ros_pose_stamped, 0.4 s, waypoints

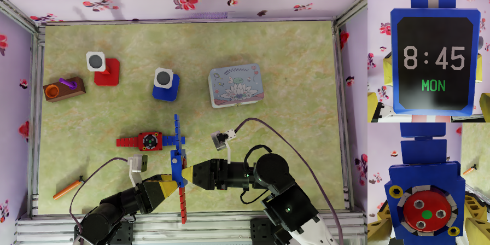R 241 11 310, 6 98 -19, -6 -19 -98, 66. L 219 37 302, 37 -91 16, 1 18 98, 92. Camera 307 20 862, 9 0 -100, -2 -100 0
right_pose: {position: {x: 0.2413, y: 0.0106, z: 0.3100}, orientation: {x: -0.771, y: 0.041, z: -0.002, w: 0.636}}
right_gripper: {position: 0.0661}
left_pose: {position: {x: 0.2188, y: 0.0374, z: 0.3020}, orientation: {x: 0.631, y: 0.150, z: 0.116, w: 0.752}}
left_gripper: {position: 0.0924}

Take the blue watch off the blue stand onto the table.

right_pose: {position: {x: 0.2414, y: 0.0093, z: 0.3117}, orientation: {x: -0.770, y: 0.043, z: -0.008, w: 0.637}}
right_gripper: {position: 0.0528}
left_pose: {position: {x: 0.2236, y: 0.0639, z: 0.2989}, orientation: {x: 0.613, y: 0.175, z: 0.159, w: 0.754}}
left_gripper: {position: 0.0930}
